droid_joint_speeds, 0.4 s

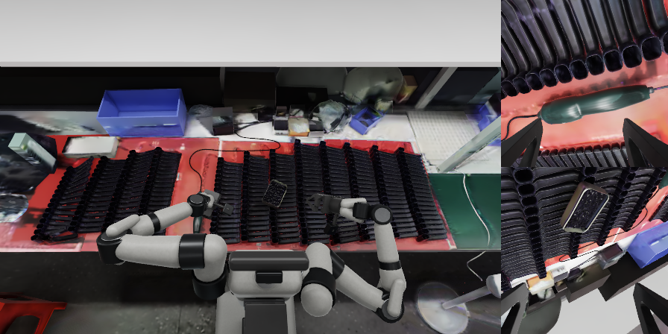R joints 41 63 76 -141 -18 -74 -46, 308 -221 286, 47 49 -74, -15 86 48, 89. L joints -60 79 -83 -134 -20 30 -54, 316 221 168, 11 2 -99, -94 31 -10, 67. Camera -124 41 1289, 50 1 -86, 2 -100 1

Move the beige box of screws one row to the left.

[-0.66, -0.33, -1.29, 0.02, -1.41, -0.25, 0.83, 0.01, 0.02, 0.11, -0.04, 0.20, -0.37, -0.67, 0.18, 0.24]
